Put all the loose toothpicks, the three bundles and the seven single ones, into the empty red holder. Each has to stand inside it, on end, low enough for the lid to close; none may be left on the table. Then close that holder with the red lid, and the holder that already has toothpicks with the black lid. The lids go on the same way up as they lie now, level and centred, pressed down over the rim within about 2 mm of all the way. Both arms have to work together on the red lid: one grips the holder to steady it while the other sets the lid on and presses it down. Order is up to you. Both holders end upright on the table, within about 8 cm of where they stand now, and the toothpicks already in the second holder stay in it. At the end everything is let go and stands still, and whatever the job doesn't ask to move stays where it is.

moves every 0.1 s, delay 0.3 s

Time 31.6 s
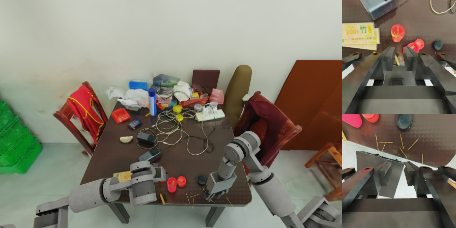C543 R546697320499600500595501530027e595643274 L484692339507595532599490509019e411635287 E500543

L491493498485490502500e503481531
L491492499485490502500
L495495499492494501500
L500498501e498497506
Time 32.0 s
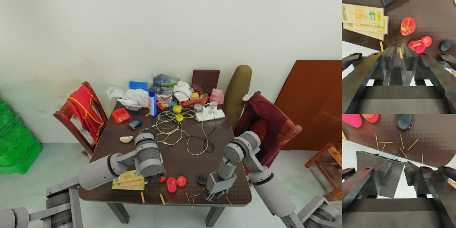C543 R546697320499600500595501530027e595643274 L479689337501600510596497526019e416629297 E500543

Le497498504
hold
hold
hold
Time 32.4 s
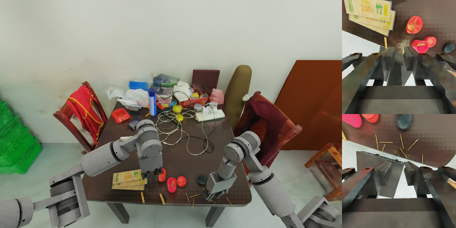C543 R546697320499600500595501530027e595643274 L477688336499600499594501533019e416625303 E500543

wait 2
L497510500e495504496
L488538500499499499500e485515485
L474566497e474525472
L462579492e468528464
L460574489500500500500e470524465
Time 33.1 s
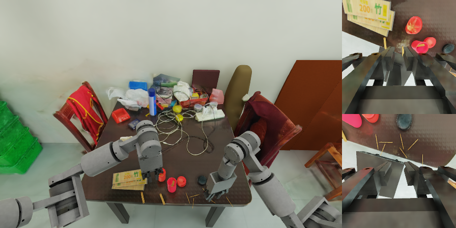C543 R546697320499600500595501530027e595643274 L476692337500600500594500534019e414626301 E500543

L471549490500501501500e479515475
L487519494e492505490
L497503499
hold
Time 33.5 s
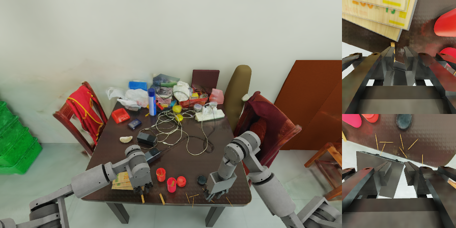C543 R546697320499600500595501530027e595643274 L461721334499600499594501534019e404636289 E500543

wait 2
L501501501
L501502502
L501502502
L501502501e492497509
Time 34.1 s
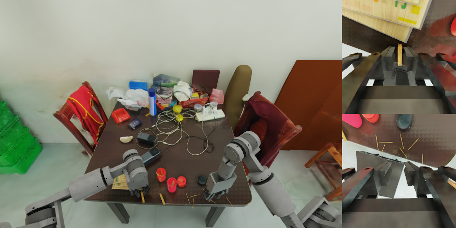C543 R546697320499600500595501530027e595643274 L459725334499600499594501534019e402637288 E500543

L501502500e490497510
L499502501
L499503501
L500502500
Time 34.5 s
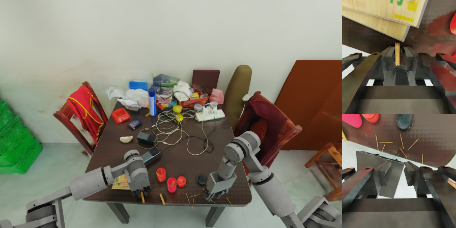C543 R546697320499600500595501530027e595643274 L461725334499600499594501533019e402636289 E500543

hold
Le494499504
Le494499504
hold
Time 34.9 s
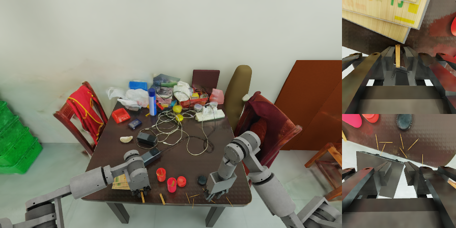C543 R546697320499600500595501530027e595643274 L460726334499600499594501533019e401636290 E500543

hold
hold
L500500500500500499489
L500500500500500499489
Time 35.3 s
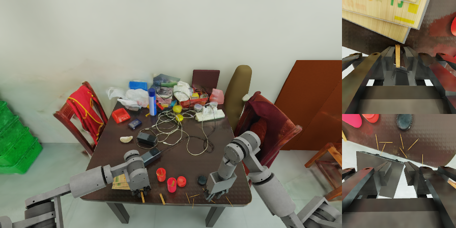C543 R546697320499600500595501530027e595643274 L460726334499600499595501533019e400635291 E500543

L500500500500500500493
hold
hold
hold
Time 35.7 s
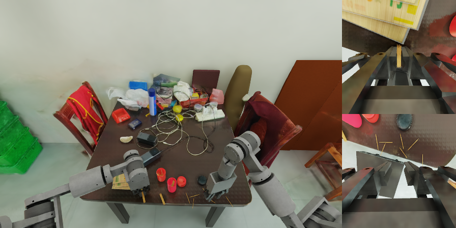C543 R546697320499600500595501530027e595643274 L461726334500600500594500533009e400635291 E500543

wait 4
L502493501
L504485502502501500500
L508484503504502500500
L512485506506503499500
L513486506507504499500e498496507
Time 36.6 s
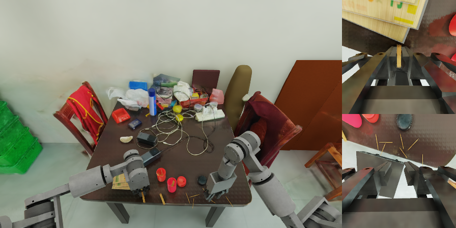C543 R546697320499600500595501530027e595643274 L461724334500600500595500532009e400635292 E500543

L514486505507504500500e499495509
L513485506507505500500
L514485506507505500500
L514486506507504500500
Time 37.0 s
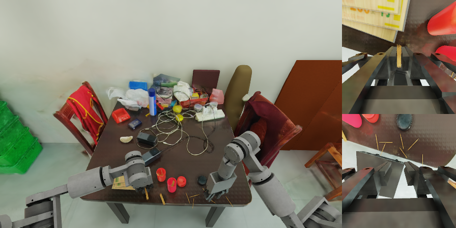C543 R546697320499600500595501530027e595643274 L466718336501600509596497528009e400634293 E500543

L513486506507503500500
L514486505507504499500e502495509
L514486505507504499500e501494511
L513485507507504500500
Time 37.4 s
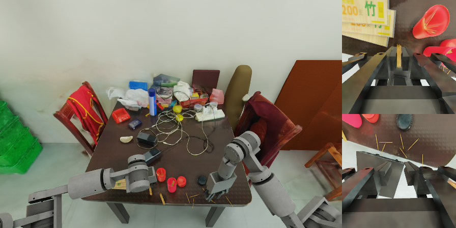C543 R546697320499600500595501530027e595643274 L471712339501598519598494521009e401633294 E500543

L514485506507504500500
L514486505507504500500
L514486504507504500500
L514486504507504499500e504494509
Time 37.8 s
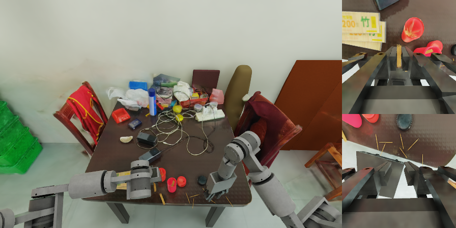C543 R546697320499600500595501530027e595643274 L478705342504595531599492514009e403632297 E500543

L514487505506504499500e503493511
L510490504507504500500
L508493503507504500500
L508495503507504500500
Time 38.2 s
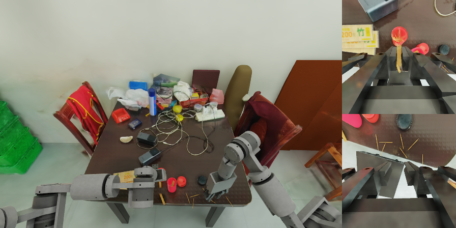C543 R546697320499600500595501530027e595643274 L484699343507592539599490507009e405631298 E500543

L508496502507504500500
L508496501507504499500e499497505
L508497501507504499500e499496506
L510498503507505500500
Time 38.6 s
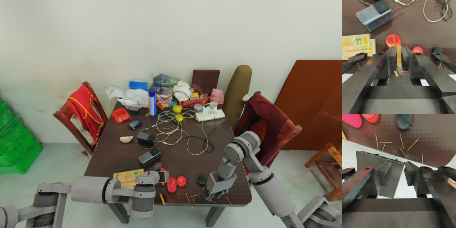C543 R546697320499600500595501530027e595643274 L488696345509587548599489500009e406630299 E500543

L511497503507504500500
L511497503507504500500
L511498502507504500500
L510499502506504499500
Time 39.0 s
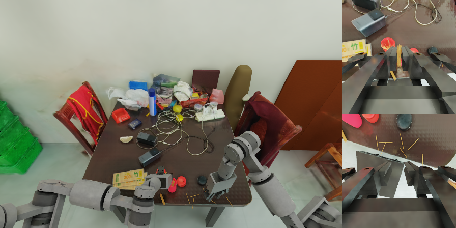C543 R546697320499600500595501530027e595643274 L492695346513582556599489493009e406629300 E500543

L509500502506504499500
L507503501507504500500
L505505499507504500500e500500501
L503506498507504500500e497500501
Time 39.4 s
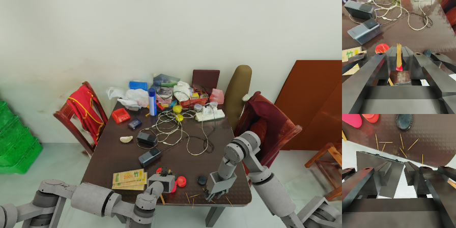C543 R546697320499600500595501530027e595643274 L497694347517575563598489486009e407629299 E500543

L502506497507504500500
L501506497507504500500
L500506497507504500500
L500505497507504499500
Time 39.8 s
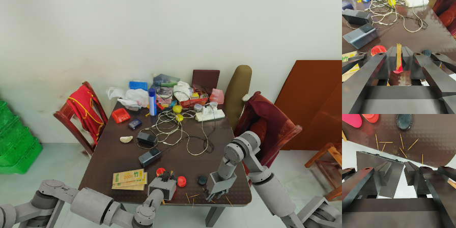C543 R546697320499600500595501530027e595643274 L499696347522568570597491479009e406630298 E500543

L500505497507504500500
L500503498504503500500
L501502498503502500500
L500504498505503500500
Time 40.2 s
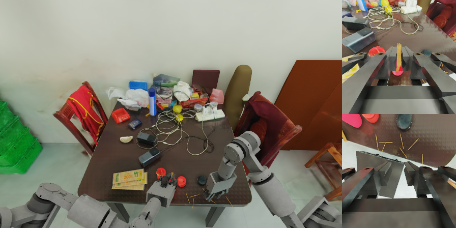C543 R546697320499600500595501530027e595643274 L499698346526560576596493472009e404632296 E500543

L500503498504503500500
L500502498504502500500
L501502498505503499500
L501502497504503500500
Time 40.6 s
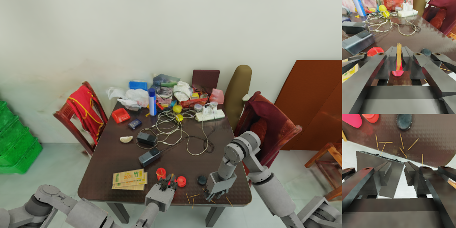C543 R546697320499600500595501530027e595643274 L499699345530555578595495468009e403632295 E500543

L500502498504502500500
L500502498504502500500
L500502498505503500500
L501501499503502500500
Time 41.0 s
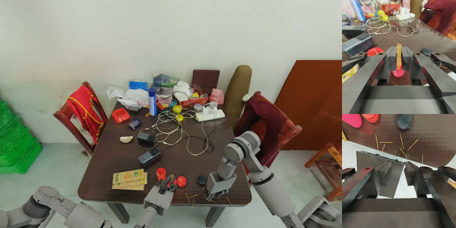C543 R546697320499600500595501530027e595643274 L499700344533550580593497464009e402633294 E500543

L500502498502501500500
L500502498504502499500
L500502498504502500500
L500502499
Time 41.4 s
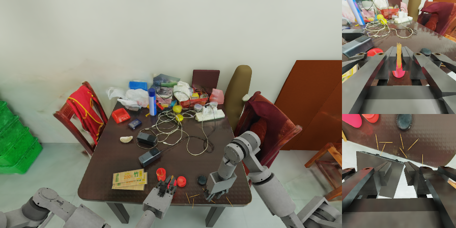C543 R546697320499600500595501530027e595643274 L499701344535545582592499461009e402634293 E500543

L500502499
L500502500
L500502500
L501502500
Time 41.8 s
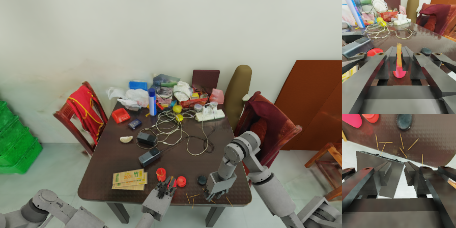C543 R546697320499600500595501530027e595643274 L499702344536542583592501460009e402634292 E500543

L501502500
hold
L500501499
hold
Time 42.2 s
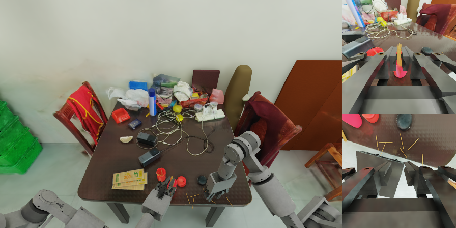C543 R546697320499600500595501530027e595643274 L499703344536542583592501460009e402634292 E500543

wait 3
L500500500500501500512
L500500500500501500512
L500500500500500500509
hold
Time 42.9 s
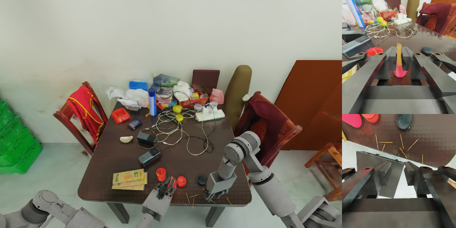C543 R546697320499600500595501530027e595643274 L499703343536542583591501460010e402634292 E500543

hold
hold
hold
L500493500
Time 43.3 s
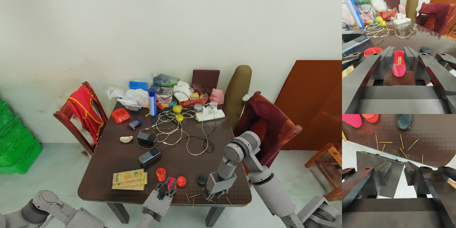C543 R546697320499600500595501530027e595643274 L499703343537542583591500459019e402634292 E500543

L500485500
L497489497493495500500
L495494494486491500500
L494496493485490500500
L496496492485490500500
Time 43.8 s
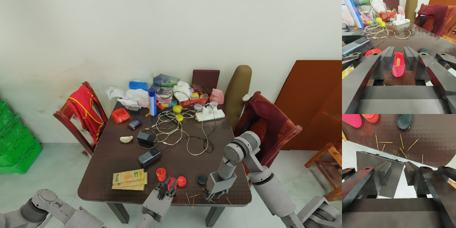C543 R546697320499600500595501530027e595643274 L499700342536544582592499460019e402634292 E500543

L496496492485491500500
L496495492485491499500
L496495492484490500500
L496495492484490500500
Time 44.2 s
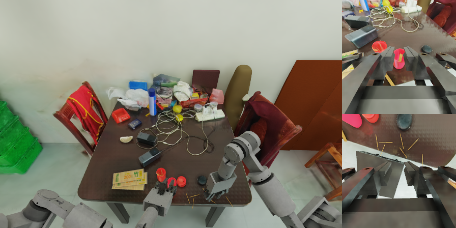C543 R546697320499600500595501530027e595643274 L496699339524562575597493475019e403634292 E500543

L496495491485490500500
L496495492485490500500
L497495491485491500500
L496495492485491500500e512490513
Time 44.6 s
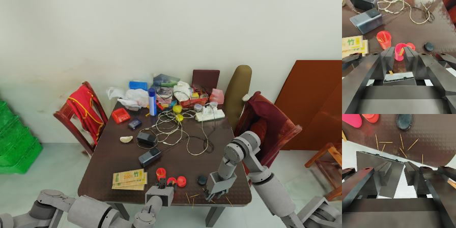C543 R546697320499600500595501530027e595643274 L494697336514578561599488493019e408633293 E500543

L496495491485490500500e512488516
L497493492485490500500
L497494492485491500500
L497494491485491500500
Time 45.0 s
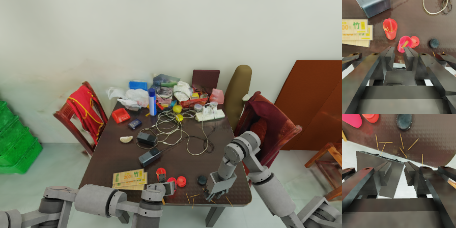C543 R546697320499600500595501530027e595643274 L492695332506590543599489510019e413630296 E500543

L497494491484490500500e507487517
L497494491484490500500e504484521
L496493493485491500500
L496494493485491500500
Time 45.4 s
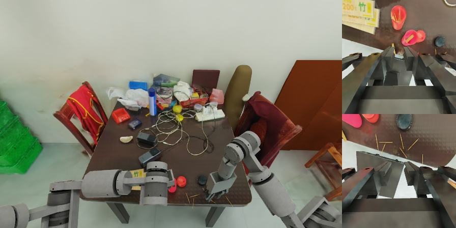C543 R546697320499600500595501530027e595643274 L491693328501598521596493527019e417626300 E500543

L499496495492495500500
L500499499e499495507
Le498496506
hold
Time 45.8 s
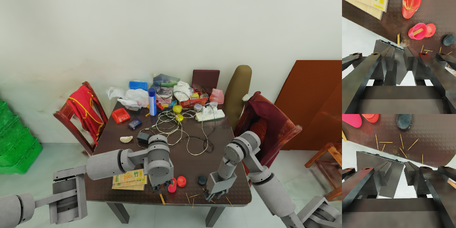C543 R546697320499600500595501530027e595643274 L488690325500600500591500541019e419622306 E500543

hold
hold
hold
hold
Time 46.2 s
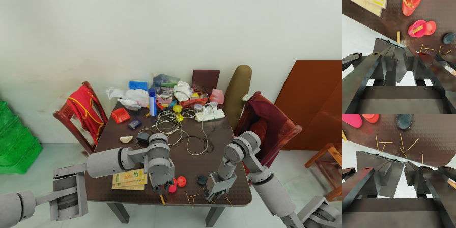C543 R546697320499600500595501530027e595643274 L489690324500600499591500541019e419621306 E500543

L503509500e501502496
L507534502499499499500e504509486
L506560503499498499500e504516475
L501573499e506518468
L494569496501500501500e506516470
L494546494e504510479
L497518496e503503492
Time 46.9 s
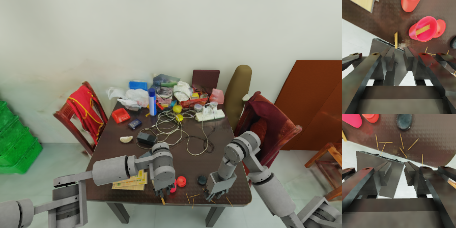C543 R546697320499600500595501530027e595643274 L490712326501600499591500542019e420625299 E500543

L499503499
hold
hold
hold
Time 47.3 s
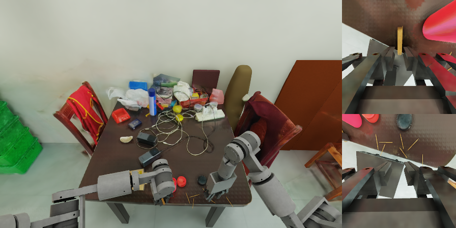C543 R546697320499600500595501530027e595643274 L488725324500600499591501542019e421629292 E500543

L500501500500501501500
L501502501
L501503501
L500502501e498493513
L500502500e496492516
L499502501
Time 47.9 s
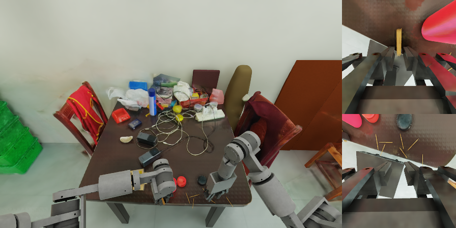C543 R546697320499600500595501530027e595643274 L489725325499600500591501542019e422629293 E500543

L499503501
L500503501
Le500495508
Le499495508
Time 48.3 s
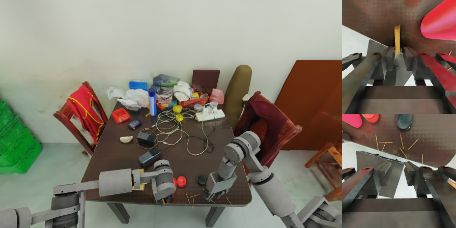C543 R546697320499600500595501530027e595643274 L490726324499600500591501541019e421627297 E500543

hold
hold
hold
L500500500500500501489
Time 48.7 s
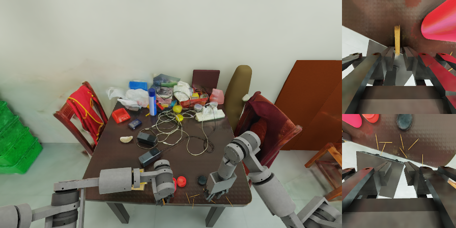C543 R546697320499600500595501530027e595643274 L490726324499600499591501541019e421626298 E500543

L500500500500500501489
L500500500500500500493
hold
hold
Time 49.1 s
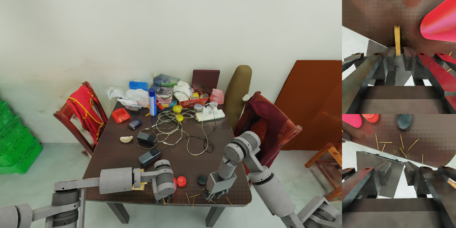C543 R546697320499600500595501530027e595643274 L490726325499600500591501541009e421626299 E500543

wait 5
L499496500
L499492500
L497495500
L495498501e491497511
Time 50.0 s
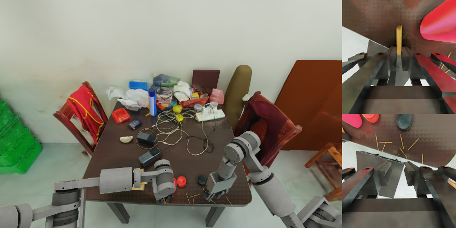C543 R546697320499600500595501530027e595643274 L490725325499600500591501541009e421626299 E500543

L494499500e490495512
L494499501
L495500501
L496500500
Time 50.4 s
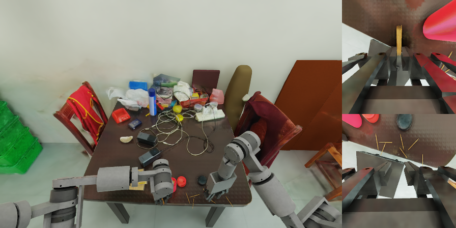C543 R546697320499600500595501530027e595643274 L488724324499600499591502541009e419625301 E500543

L497499500
L498500500e495495510
L497501500e495494511
L496501501
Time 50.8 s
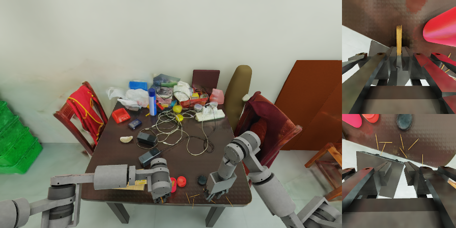C543 R546697320499600500595501530027e595643274 L486723325499600500591501541009e416625303 E500543

L497501500
L498501500
L498501500
L498501500e496496507
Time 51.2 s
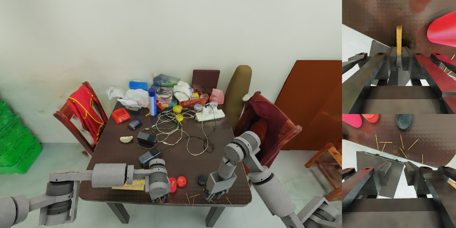C543 R546697320499600500595501530027e595643274 L485724324499600499591501541009e415624305 E500543

L499502500e497495508
L499502500
L499503500
L499503500
